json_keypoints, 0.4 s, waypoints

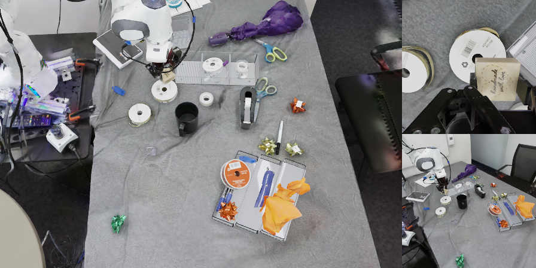R 480 -20 107, 1 0 -100, 82 57 1, 51. Camera 561 -820 1161, 3 46 -89, 100 -6 0
{"arm": {"points": [478.2, -19.2, 226.5, 450.8, -39.6, 106.2, 509.1, 0.3, 106.9]}}

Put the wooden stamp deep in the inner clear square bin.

{"arm": {"points": [502.1, 95.8, 268.9, 488.6, 68.8, 148.9, 515.0, 123.4, 149.0]}}
